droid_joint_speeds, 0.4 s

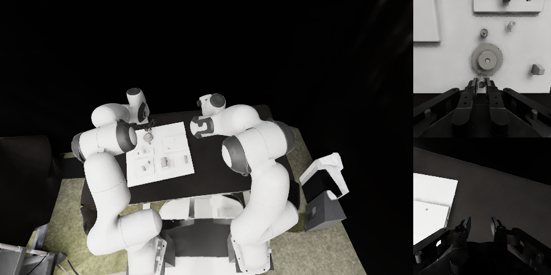R joints 17 15 0 -128 7 168 -55, 619 -71 178, 40 14 -91, 34 -94 0, 36. L joints 15 41 -12 -98 12 137 122, 671 295 51, 0 0 -100, -16 99 0, 15. Camera -175 -33 1194, 55 -3 -83, -6 -100 -1

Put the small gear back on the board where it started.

[0.00, 0.00, 0.00, 0.00, 0.00, 0.00, 0.00, 0.57, -0.03, -0.18, -0.06, -0.12, -0.01, -0.07, -0.09, 1.00]
